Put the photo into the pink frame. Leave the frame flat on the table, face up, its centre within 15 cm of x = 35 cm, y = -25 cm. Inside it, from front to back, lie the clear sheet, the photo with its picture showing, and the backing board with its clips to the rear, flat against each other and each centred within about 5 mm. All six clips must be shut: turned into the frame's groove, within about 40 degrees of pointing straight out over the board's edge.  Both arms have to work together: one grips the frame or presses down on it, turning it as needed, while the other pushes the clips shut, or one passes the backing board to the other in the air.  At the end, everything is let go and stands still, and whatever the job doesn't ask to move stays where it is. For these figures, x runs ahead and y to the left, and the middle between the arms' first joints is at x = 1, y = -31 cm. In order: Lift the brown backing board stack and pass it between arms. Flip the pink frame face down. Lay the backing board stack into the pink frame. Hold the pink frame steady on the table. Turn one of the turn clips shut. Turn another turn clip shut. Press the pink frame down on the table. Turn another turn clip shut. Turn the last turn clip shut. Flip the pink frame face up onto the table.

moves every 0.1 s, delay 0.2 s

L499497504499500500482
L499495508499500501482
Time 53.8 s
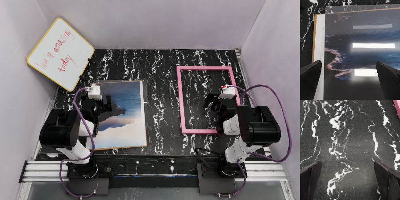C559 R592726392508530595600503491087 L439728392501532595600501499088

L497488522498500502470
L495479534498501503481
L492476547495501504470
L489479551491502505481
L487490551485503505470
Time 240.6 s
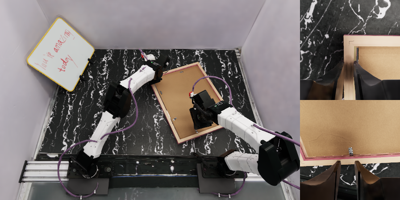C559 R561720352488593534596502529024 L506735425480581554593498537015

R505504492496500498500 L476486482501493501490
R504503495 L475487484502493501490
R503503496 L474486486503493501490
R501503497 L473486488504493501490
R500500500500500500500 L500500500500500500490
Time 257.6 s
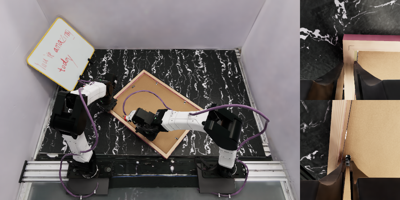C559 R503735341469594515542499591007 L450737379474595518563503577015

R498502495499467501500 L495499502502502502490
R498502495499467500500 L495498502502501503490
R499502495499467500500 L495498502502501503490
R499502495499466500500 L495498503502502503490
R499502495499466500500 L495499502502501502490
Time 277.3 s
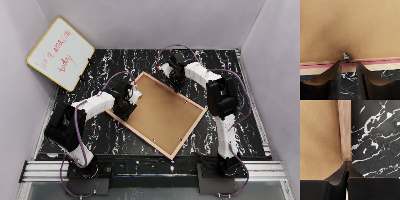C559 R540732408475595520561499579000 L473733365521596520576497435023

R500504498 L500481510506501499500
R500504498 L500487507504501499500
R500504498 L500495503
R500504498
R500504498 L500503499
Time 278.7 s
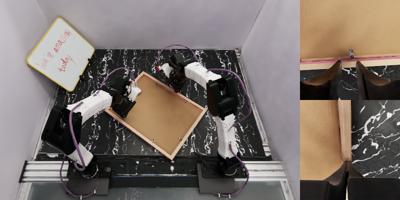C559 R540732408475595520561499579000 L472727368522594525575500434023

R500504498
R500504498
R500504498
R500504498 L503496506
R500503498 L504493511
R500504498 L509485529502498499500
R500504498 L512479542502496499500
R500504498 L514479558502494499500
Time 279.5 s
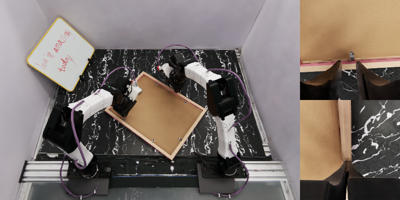C559 R540732408475595520561499579000 L474726371522594526575500434023

R500504498 L514482567501493499500
R500504498 L511496569499491500495
R500504498 L509507568498490501495
R500504498 L505520556495491502500
R500504498 L502526547494492503500
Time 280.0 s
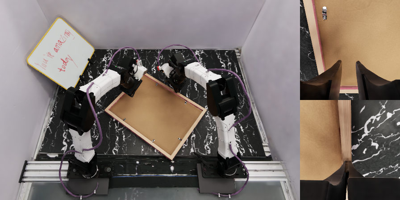C559 R540732408475595520561499579000 L481721398523592532579501439021

R500504498 L498524530494493503500
R500504498 L496518518494494503500
R500504498 L495508505496496502500
R500504498 L496500500497497502500
R500504498 L496497497498498501500
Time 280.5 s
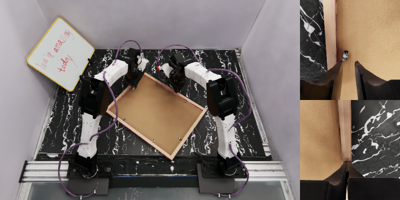C559 R540732408475595520561499579000 L484731415520594529583500445020

R500504498 L496497498499498501500
R500504498 L497498498
R500504498 L497498498
R500504498 L497498498
R500503498 L497498499
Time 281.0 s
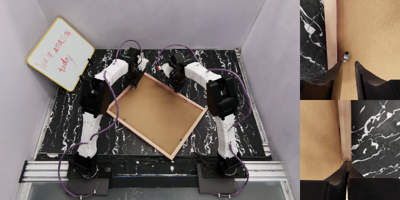C559 R540732408475595520561499579000 L483731415519594529584499445020

R500504498 L498498499
R500504498 L499498500
R500504498 L500497501
R500504498 L500497501
R500504498 L500497501
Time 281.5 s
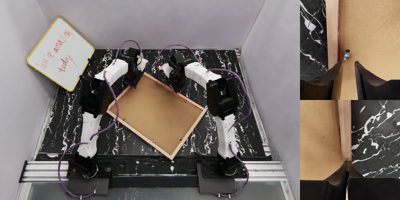C559 R540732408475595520561499579000 L482731415518594528584500446020

R500504498 L501497501
R500504498 L501497501
R500504498 L500498501
R500504498 L501498501
R500504498 L500498501
R500504498 L501502501500506500500
R500504498 L502506501501510500500
R500504498 L503507501500511500500
R500504498 L503511500500509500500
R500504498 L503514500499507499500
R500504498 L503515500499505499500
R500504498 L503518500499504499500
R500504498 L503521499499504499500
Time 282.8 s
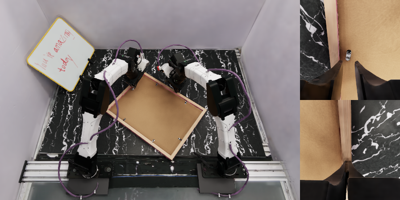C559 R540732408475595520561499579000 L482731415519594528581501441020

R500504498 L503522498498503499500
R500504498 L503522497498503499500
R500504498 L502520497497503500500
R500504498 L502520496497503500500
R500504498 L502520496497503500500
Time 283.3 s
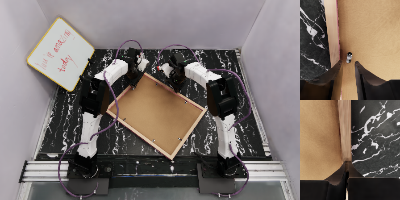C559 R540732408475595520561499579000 L483731416520594529580502440020

R500504498 L502519496497503500500
R500504498 L502518496497502500500
R500504498 L501513496
R500504498 L501505498
R500504498
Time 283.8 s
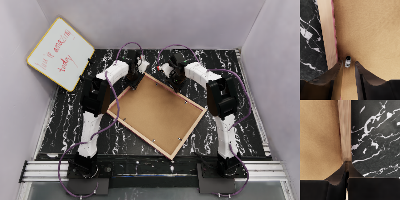C559 R540732408475595520561499579000 L483735415520594527579501439020

R500504498
R500503498
R500503498
R500504498
R500504498 L500501500500500500486
R500504498 L500501500500500500486
R500504498 L499501500500500500491
R500504498 L499501498
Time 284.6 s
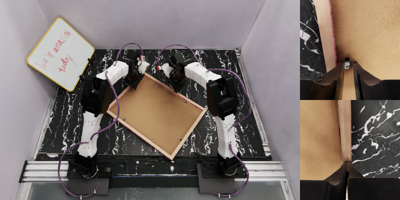C559 R540732408475595520561499579000 L483736416521594527579500439008

R500504498 L499501498
R500504498 L499501498
R500504498 L498501499499492500500
R500504498 L496501500499484500500
R500504498 L495501501499477500500
R500504498 L494501502499472500500
R500504498 L493501502499469500500
R500504498 L493501502499468500500
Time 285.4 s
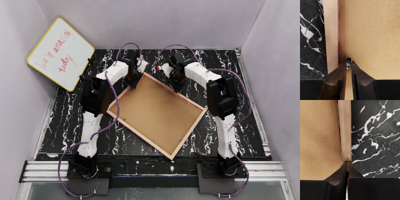C559 R540732408475595520561499579000 L482736416518594529586499450008

R500504498 L492501501499468501500
R500504498 L492501501499468501500
R500504498 L493501500499467501500
R500504498 L493501500499467501500
R500503498 L493500500499467501500
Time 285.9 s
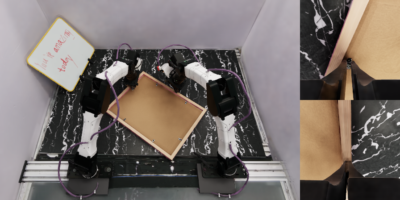C559 R540732408475595520561499579000 L481736416509594533598497481008

R500504498 L493501499499467502500
R500503498 L493501499498466502500
R500504498 L492501498498463502500
R500504498 L492502498498461501500
R500504498 L492502497498460501500
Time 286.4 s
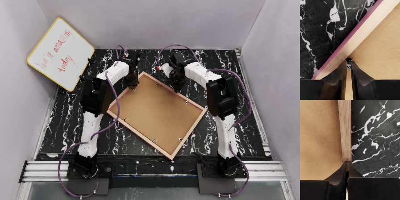C559 R540732408475595520561499579000 L480735417499594534600498509007

R500504498 L492502497498458499500
R500504498 L494502496498457498500
R500504498 L494502495498456497500
R500504498 L494502495498455497500
R500504498 L494502495498455497500
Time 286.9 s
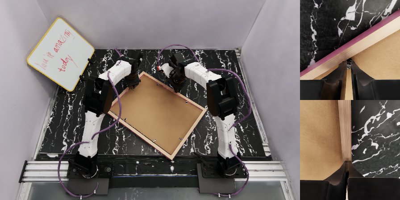C559 R540732408475595520561499579000 L479735416486594532593501537007

R500504498 L494502495498455496500
R500504498 L495503494498456496500
R500504497 L496503494498459496500
R500504498 L497503495499468497500
R500504498 L499503496499478498500
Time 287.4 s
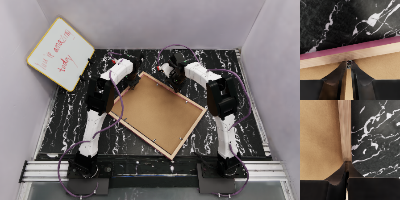C559 R540732408475595520561499579000 L478735415476594524570500571008

R500504497 L499502497499485499500
R500504498 L499502498499490500500
R500504498 L499501498499492500517
R500504498 L499502498499493500517
R500504498 L498501499499495500514
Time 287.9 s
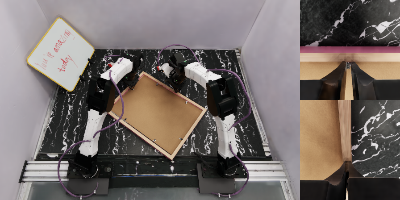C559 R540732408475595520561499579000 L478736415475595520558499581010

R500504497 L496500498498498502500
R500504497 L496500497
R500504498 L497500497
R500504498 L497500497
R500504498 L497494499
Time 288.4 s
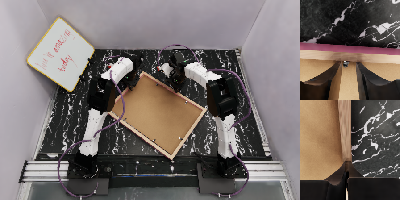C559 R540732408475595520561499579000 L479736415475595518553498585023

R500504498 L497488498
R500504497 L497478498
R500504498 L499468499
R500504498 L500469502
R500504498 L500477502503501501500
R500504497 L499487499
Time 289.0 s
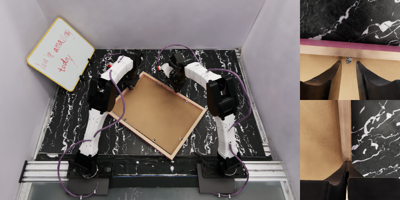C559 R540732408475595520561499579000 L478731415474595517553500585023

R500504497 L499490500
R500504497 L500490501
R500504497 L500490501
R500504498 L500490502
R500504498 L501491501
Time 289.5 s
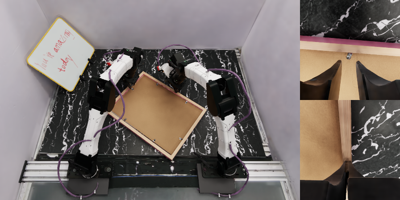C559 R540732408475595520561499579000 L478730414473595516553501585023

R500504498 L502491501
R500504497 L502491501
R500504498 L502491501
R500504498 L502492500
R500504498 L502493500
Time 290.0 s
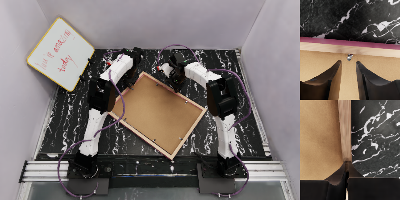C559 R540732408475595520561499579000 L477730414472595516553501585024

R500504497 L501496500
R500504497
R500504498
R500504497 L500502500
R500504498 L500502500
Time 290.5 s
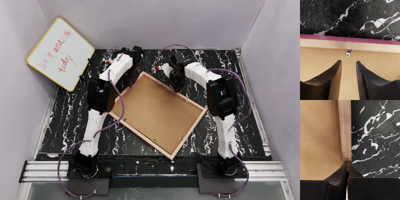C559 R540732408475595520561499579000 L478727414473595518554499584024

R500504497 L500502500
R500504498 L500502500
R500504497 L500502500
R500504498
R500504498
R500504498
R500493497 L497496501500500499508
R500482497 L495490501501500499508
R500480497 L485473500504501497513
R501479497 L476457501507501496508
R498471497500500500514 L462439497510502494512
R496464498503501500508 L451428498513502493508
R483453493507501502511 L443433491511503494513
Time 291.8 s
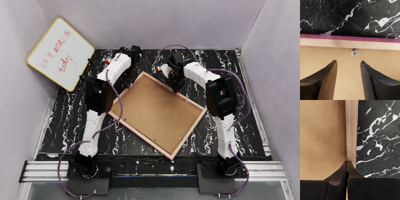C559 R539732406474595517559502580001 L473720413474594520556498583040

R471445486511502504500 L441443487510505495508
R458439476514503506511 L440457480507507496512
R451434470518504508508 L440466474505509497508
R449439466518506509512 L441470469505510499506
R450448465518508510507 L442471465506511500500
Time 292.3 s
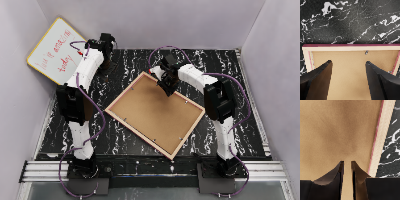C559 R524725396470593519555500584018 L447697405478593530556487582058

R454458462516509511511 L446474459508511501500
R457464460514510512507 L448476456510512502500
R460466458513511513505 L452481451511512505500
R460465458513511515500 L456483450513513507500
R464469457511511516500 L462488447513513511500
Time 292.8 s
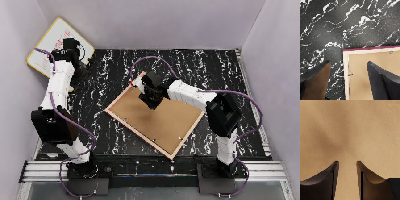C559 R502720373461588526552497585031 L423688384477591536562485577059

R466473455510511517500 L465490445514513513500
R472478461508511516500 L470496444514513518500
R476482466507512515500 L473501444514514521500
R483480483506512513500 L479508451512514523500
R488477495506512512500 L481511459510513524500
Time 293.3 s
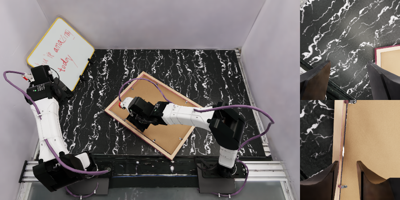C559 R489723347453584528551500586031 L409686355466581548570488570059

R493478509507511510500 L486509478507512520500
R496482516507510509500 L489507491505511516500
R498488517507509508500 L491499506505510510500
R499492517507508507500 L492499513504508506500
R498495517507508506500 L493496515505506503500
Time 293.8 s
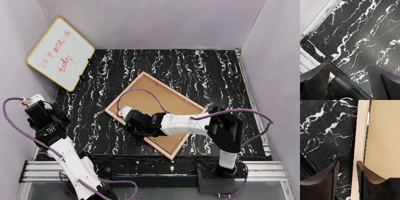C559 R487727342450582530555503584031 L406691338453569556577500564059

R498498517507507505500 L494495515505505502500
R497494517506507505500 L495495514506504502500
R498490516506507504500 L495495514505503501500
R498485516506507504500 L495496512505502501500
R499483516506506504500 L496496509504501501500
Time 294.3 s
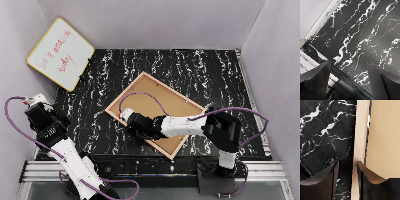C559 R487731342449580531555503583031 L405690339454567558579501561059

R500484516506506503500 L497497506
R500484515505506503500 L498498503
R501485514505506503500
R500486512504505503500
R499486509503503503500 L500502498
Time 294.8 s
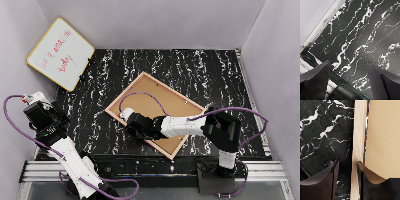C559 R487731344449579534557501582031 L404689342454564562580500560059

R498487506502502503500 L501501498
R498489503 L501501498
R498493502
R499497501
hold
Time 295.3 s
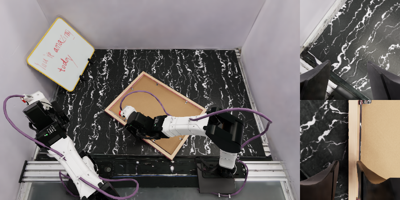C559 R486727345448577538559500580031 L404689342454564562580500560059

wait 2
R499506502
R500510503
R500514503
R500515501
R503519499
R505524498498498497500
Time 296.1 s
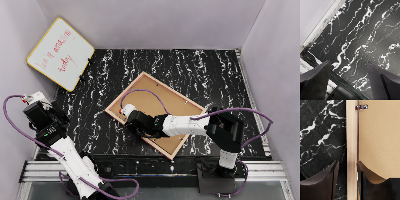C559 R485726347447575540560501580031 L404690342454564561580500560059

R507528498498498496500
R508531498498498495500
R507531496498498495500
R506527495498498495500
R506523495498498496500
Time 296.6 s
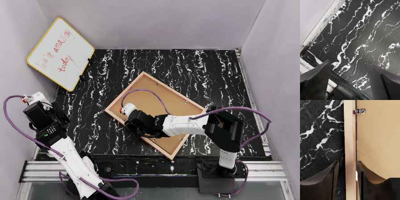C559 R485728348446574540561501579031 L404690341454565561580500560059

R506521495498498496500
R507521495498498495500
R508521495498498495500
R508521494498497495500
R508519495498498495500
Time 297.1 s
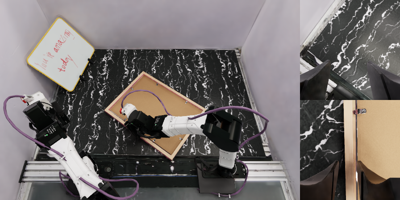C559 R485729348446574541561501579031 L404690341454565561580500560059

R505513496498498496500
R500504498
R499501498
hold
R499501499499499500469
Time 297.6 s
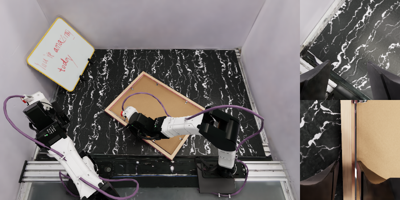C559 R487734347449576539560500580031 L404690341454565561580500560059

R499500499499499500469
R499496499498500501480
R500491500498500501486
R500476501496500503486
R499462502493501505486
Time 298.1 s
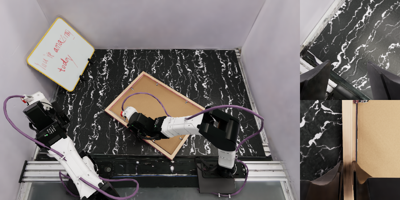C559 R487734347448576538560500580015 L404690341454565561580500560059

R498442503489501508490
R496422504487502512490
R494429504491503512490
R493423503490503514490
R492420504490504515490
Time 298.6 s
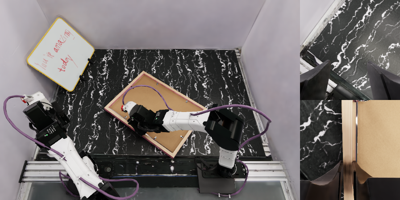C559 R487724349446579528560513579015 L404690341454565561580500560059

R492429504492503514490
R492419507490504517490
R493413506489504518490
R494423505492503516490
R493417505490504518490
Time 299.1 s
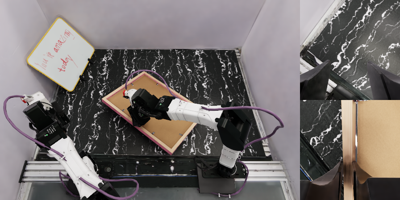C559 R486709351440578519561530573015 L404690341454565561580500560059

R493414504489503519490
R493423503492503517490
R491419506491504520490
R491421507490504521490
R489415510487505524490
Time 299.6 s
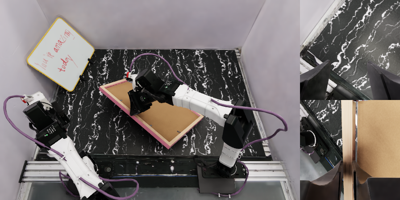C559 R484691354431571510560550562015 L404690341454565561580500560059

R489427508491504521490
R488430508491504521490
R486432507491503522490
R485425510488504526490
R485423510486504528490
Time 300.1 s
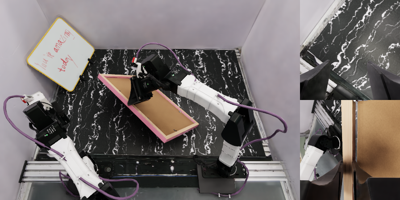C559 R482676359421561505556568547015 L404690341454565561580500560059

R484424508486504529490
R482427504486503530490
R482430501487501530490
R484434500488500529490
R486440501490500527490
